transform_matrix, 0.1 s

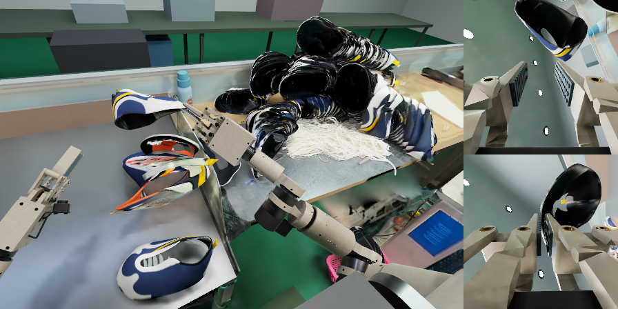R 628 -157 325, 84 50 22, -16 61 -78, 4. L 589 101 284, 65 -66 37, 60 15 -78, 34. Base. Head -26 45. Camera 164 -25 631, 63 -37 -69, -43 -90 9
right matrix: 0.524 -0.158 0.837 0.628 -0.616 0.609 0.500 -0.157 -0.589 -0.777 0.221 0.325; gripper: 0.004
left matrix: -0.464 0.602 0.650 0.589 -0.733 0.151 -0.663 0.101 -0.497 -0.784 0.371 0.284; gripper: 0.034
base: 0.000 0.000 0.000
head: -0.451 0.780

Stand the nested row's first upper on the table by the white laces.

right matrix: 0.489 -0.368 0.790 0.620 -0.360 0.740 0.568 -0.124 -0.794 -0.563 0.230 0.327; gripper: 0.000
left matrix: -0.463 0.602 0.651 0.589 -0.734 0.152 -0.662 0.101 -0.497 -0.784 0.371 0.284
head: -0.448 0.778
